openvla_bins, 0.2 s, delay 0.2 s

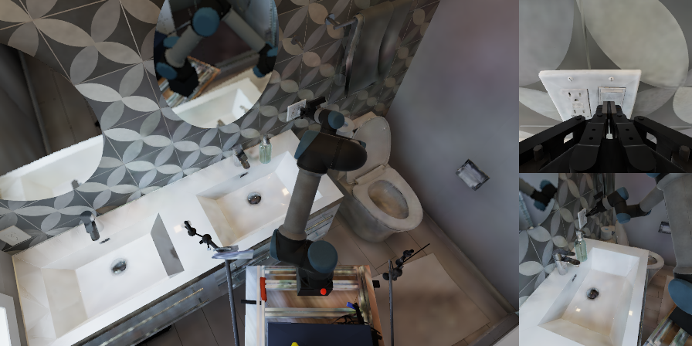R 232 -331 1749, -42 -32 85, 87 -42 27, 1. Camera 1472, 0 -53 -85

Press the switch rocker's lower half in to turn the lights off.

127 128 128 128 128 128 1
